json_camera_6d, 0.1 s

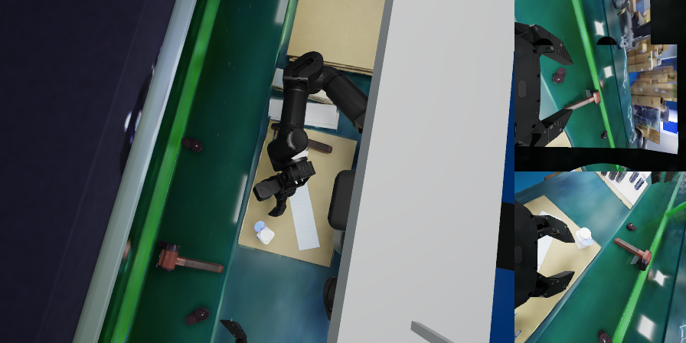R 33 115 1135, -32 47 82, -44 -84 32, 76. L -152 510 992, -66 -35 66, 56 -81 14, 108. Camera 1308, 0 -18 -98
{"right": {"position": [0.033, 0.115, 1.135], "rotation": [-0.841, 0.257, -0.476, -0.437, -0.842, 0.316], "gripper": 0.076}, "left": {"position": [-0.152, 0.510, 0.992], "rotation": [-0.489, -0.463, -0.739, 0.565, -0.814, 0.136], "gripper": 0.108}}

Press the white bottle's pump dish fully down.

{"right": {"position": [0.028, 0.179, 1.112], "rotation": [-0.731, 0.337, -0.594, -0.557, -0.797, 0.234], "gripper": 0.076}, "left": {"position": [-0.152, 0.510, 0.992], "rotation": [-0.489, -0.463, -0.739, 0.565, -0.814, 0.136], "gripper": 0.108}}
